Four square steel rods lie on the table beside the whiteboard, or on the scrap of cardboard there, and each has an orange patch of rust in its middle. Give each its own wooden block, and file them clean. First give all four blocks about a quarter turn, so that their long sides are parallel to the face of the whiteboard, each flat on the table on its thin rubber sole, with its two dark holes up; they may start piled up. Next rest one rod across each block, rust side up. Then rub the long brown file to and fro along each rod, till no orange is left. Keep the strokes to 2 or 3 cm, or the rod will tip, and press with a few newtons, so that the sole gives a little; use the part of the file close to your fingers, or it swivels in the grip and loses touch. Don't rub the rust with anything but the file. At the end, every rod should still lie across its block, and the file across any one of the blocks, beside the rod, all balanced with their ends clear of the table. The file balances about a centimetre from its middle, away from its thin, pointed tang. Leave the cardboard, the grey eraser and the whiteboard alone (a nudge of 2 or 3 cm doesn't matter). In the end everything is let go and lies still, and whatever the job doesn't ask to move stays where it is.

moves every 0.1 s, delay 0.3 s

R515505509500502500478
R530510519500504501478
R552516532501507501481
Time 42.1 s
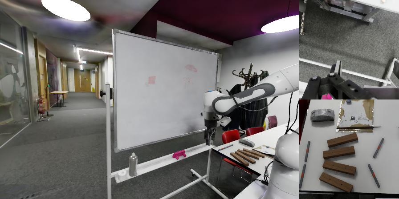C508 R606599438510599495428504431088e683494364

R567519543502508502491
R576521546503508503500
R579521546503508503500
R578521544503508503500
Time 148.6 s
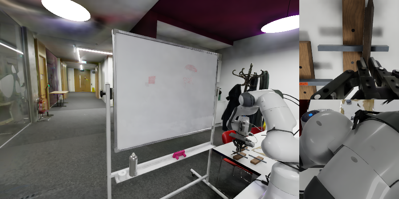C508 R724658525499600499452501588011e680519445

R500496493
R499496494
R498496494
R497497495
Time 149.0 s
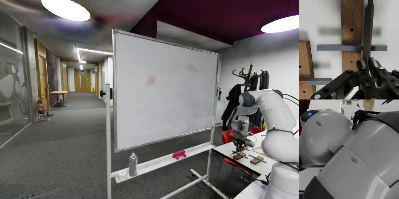C508 R724658525499600498452501588011e680519445

R497498495
R498499497
R499499498
hold
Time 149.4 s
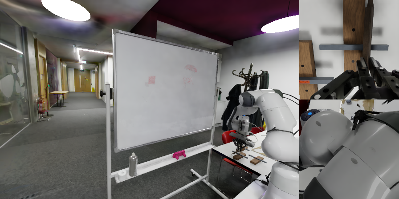C508 R724657524500600498452502588011e679519444

hold
hold
R500501502
R500501502
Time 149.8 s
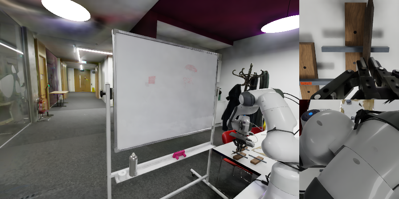C508 R724656523499600498452502588011e679518443

R500501502
R501501502
R501501502
R501501502
R506491499
R510481496
R531478483
R549479469
R563486456
R570493449498498501490
R567504450498497502490
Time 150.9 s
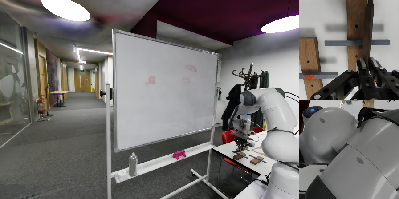C508 R728653522500600500454500589011e680517442

R560512455499497502490
R537519471499497502490
R519524486500497501490
R505525498500497501490
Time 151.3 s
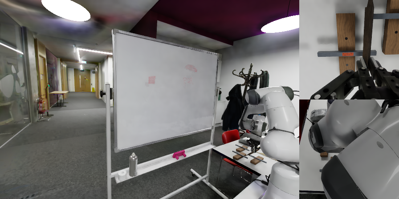C508 R747651511501600499455501589011e686514439

R499525505500497500490
R498524510
R499522513
R497517520
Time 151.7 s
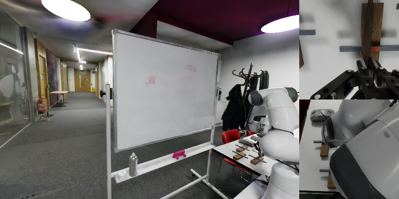C508 R757655502500600498454502589011e692516439

R496512525
R502509515
R507509501
R513510489
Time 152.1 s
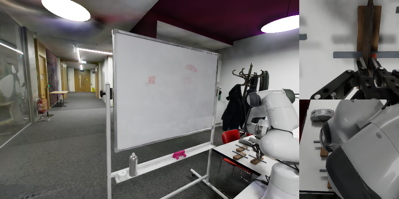C508 R754659504500600498453502588011e692518441

R517509482
R511509490
R503509501
R494509512
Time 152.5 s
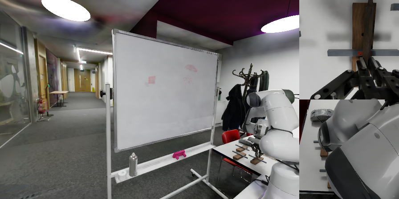C508 R754659506500600499453501588011e692519442

R490509519
R495509511
R502509500
R511509488
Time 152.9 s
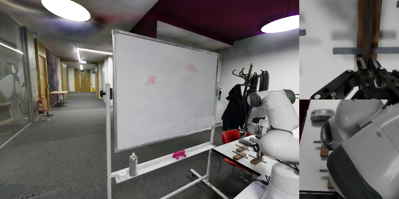C508 R756659505500600499453501588011e693519442

R516509480
R510509489
R502508500
R494508511
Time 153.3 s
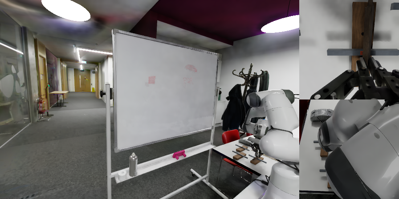C508 R755660505500600499453501588011e692519442

R490508519
R494508510
R501509499
R510509488
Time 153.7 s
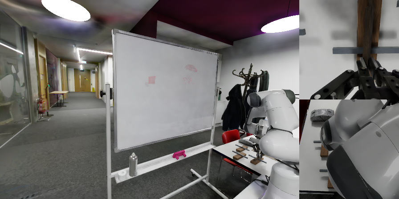C508 R756660505500600499453501588011e693519442

R515509480
R510509489
R502508500
R495502508
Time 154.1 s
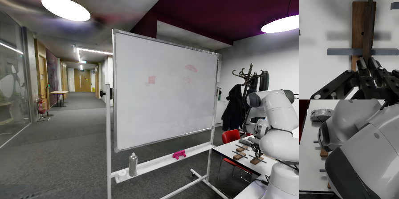C508 R755660506500600499453501588011e692519442

R492497513
R490492516
R490488517
R493490512
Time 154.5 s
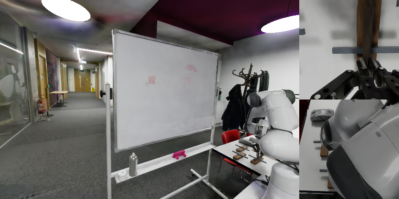C508 R756660505500600499453501588011e692519442

R498492506
R501495501
R503497499
R502497499
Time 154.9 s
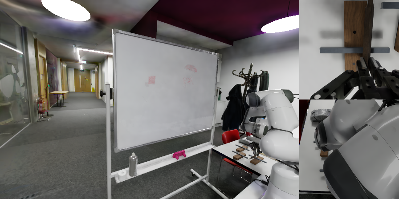C508 R753658510500600500452500588011e691519442

R502498499
R502498500
R502499500
hold
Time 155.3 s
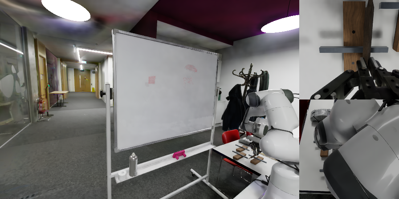C508 R753657510500600500452500588011e691519442

hold
hold
hold
hold
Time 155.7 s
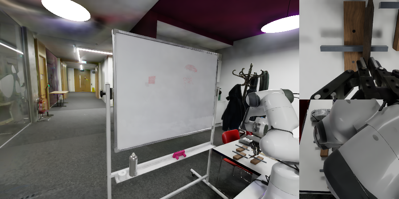C508 R753656510500600498452502588011e691519442

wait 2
R502491495
R504481490
R511478467
R516478445
R519483425
R519488414
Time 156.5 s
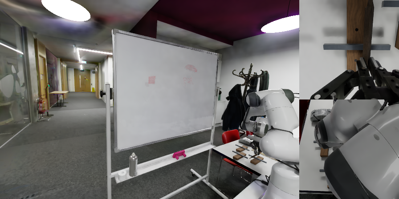C508 R755655508501600497453503588011e691518441

R519492412503498501490
R517494414503498500490
R515502422504498500490
R513509430504497499490
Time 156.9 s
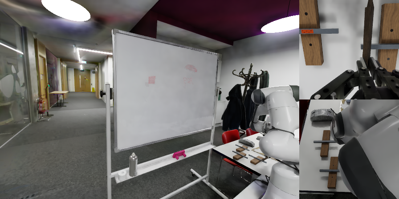C508 R764652489499600495455504589011e694512434

R506515453504497499490
R500519474504497499490
R495518493504498499490
R494518503503498498490
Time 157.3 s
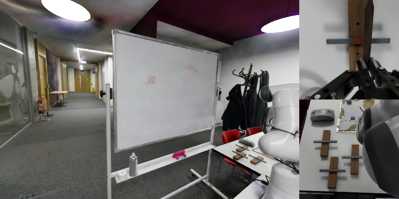C508 R771653465498600495455504589011e698508426

R494518508502498498490
R495518510502498498490
R493513515502498498490
R493509520503498498490
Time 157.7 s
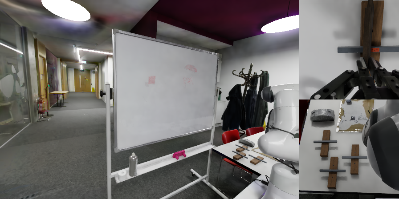C508 R770658460498600496455502589011e700509426

R498507510502499498490
R503507498
R509508486
R513507479
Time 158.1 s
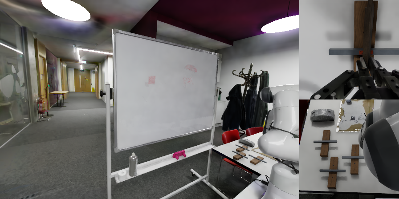C508 R768660464498600497454501589011e701510427

R508507487
R500507499
R492507511501498498490
R488507519501498498490
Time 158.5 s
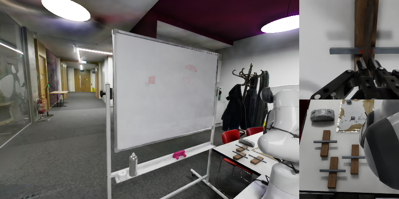C508 R770660462498600497455501589011e701510427

R493507510
R500507498
R508508486
R512507478
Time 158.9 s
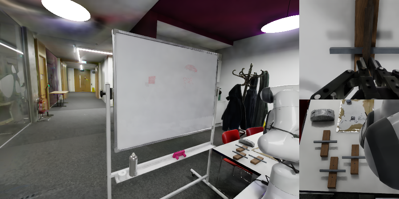C508 R769660464498600498453501588011e701510427

R507507487
R500507498
R492507510
R487507518
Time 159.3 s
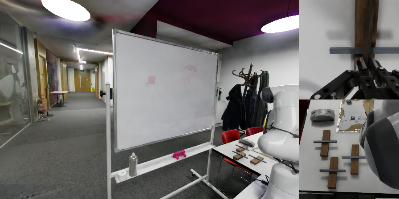C508 R770660463498600498454501589011e701510427

R492507510
R500507499
R507507486
R512507478
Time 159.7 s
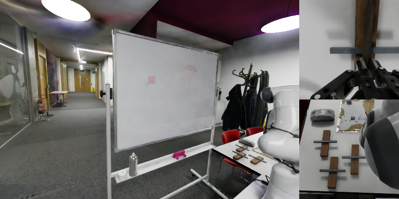C508 R769660464498600498453501588011e701510427

R507507487
R500507498
R493502508
R490497513
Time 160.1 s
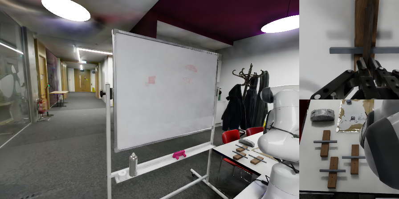C508 R770660463498600498454501589011e701510427

R489492516
R489487517
R492488512
R494490506
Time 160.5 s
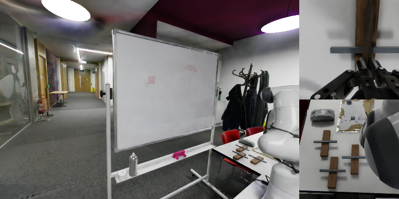C508 R769660464498600498454501589011e701510427

R496492501
R498494498
R497494498
R497495499
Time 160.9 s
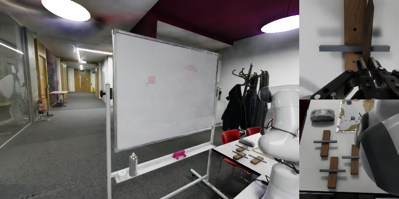C508 R767658468499600498453501588011e699509428

R496495499
R496496499
R496498498
R497499498
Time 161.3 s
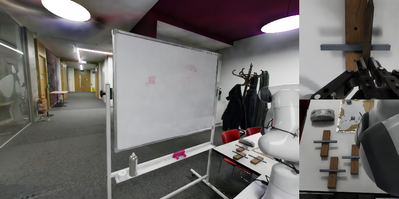C508 R768657468499600498453501588011e698509428

R498500498
hold
hold
hold
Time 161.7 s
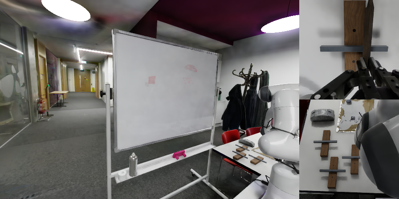C508 R766656467499600498453501588011e698508427

R502501501
R502501501
R502501501
R502501501
R502501501
R502501501
R501490501500498499490
R501479500500496499490
R497475497501484500490
R491474493501472501490
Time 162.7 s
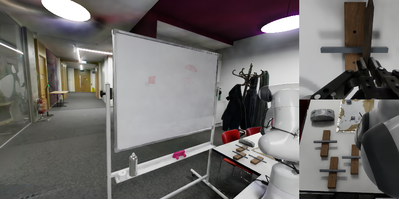C508 R766656467499600498453501588011e697508426

R485480488500462502490
R482486485500457503490
R482491483500455503490
R483494484500454503490
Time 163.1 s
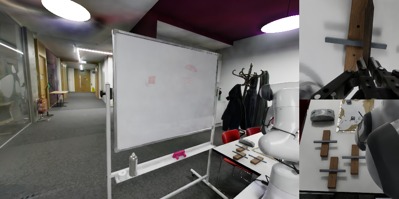C508 R767651467502600498439503579011e696505423

R485496485501454502490
R486496486501454502490
R487498487502453501490
R488499487502453501490
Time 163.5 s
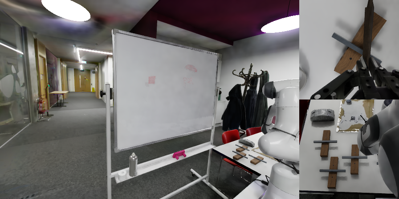C508 R763649464502600497411503546011e695502418

R488503488502453501490
R488505487502453501490
R490515489502457500490
R491524490502462500490
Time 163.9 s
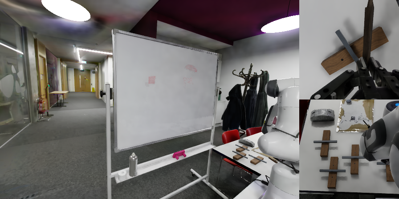C508 R759649460501600497400501502011e695500414

R495527493501474500490
R498529496501485500490
R502526499501492500490
R503524501501496500490
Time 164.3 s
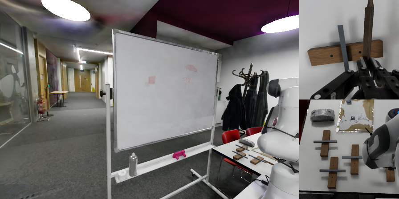C508 R755653457502600499407501463011e696500413

R504517501501497501490
R504511502
R506507503
R506504504
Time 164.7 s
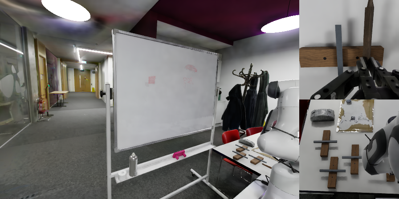C508 R754659456502600498411501455011e698503416

R506504505
R506504504
R505504503
R504504502
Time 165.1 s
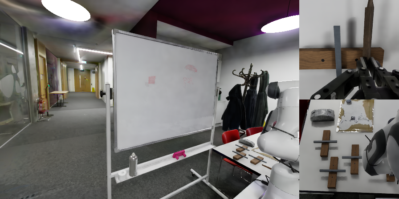C508 R754660455501600498411500454011e699503417

R502503501
R500502501
hold
hold
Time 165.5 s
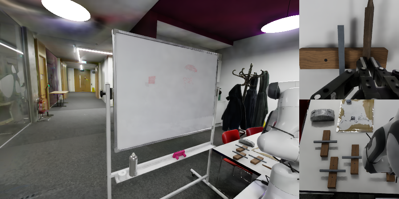C508 R755661456501600499412501453011e700504418

hold
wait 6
R500494500500500500521
R500490500500500500521
R500476500500500500521
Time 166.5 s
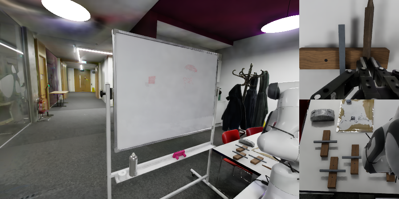C508 R755661457501600499412501453011e701505418

R499465498500500500512
R496443497
R493426496
R489423495
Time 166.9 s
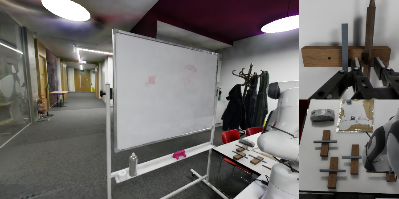C508 R756659457502600500412502453031e700503416

R487427494
R487452492
R487475490498502501500
R488493490497502501500
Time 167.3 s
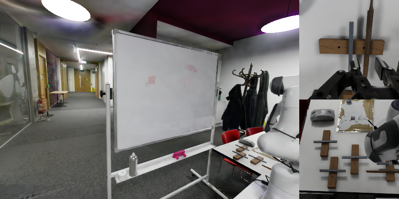C508 R758641459502600501412503452033e692497405

R489502491496502501500
R491504492496502501500
R493503493496501501500
R495502495
